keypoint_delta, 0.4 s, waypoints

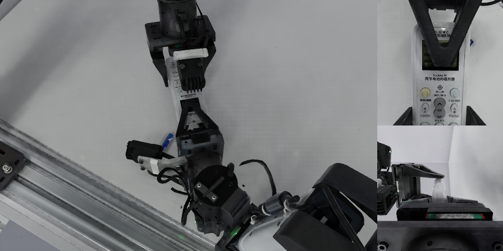R 8 610 354, -19 3 98, 2 100 -2, 22. L -6 606 423, 6 94 -34, -98 -1 -20, 52. Camera 703, 1 88 47, 100 -1 0

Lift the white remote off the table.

R501499500499517499498473501 L500485499481501498517502505
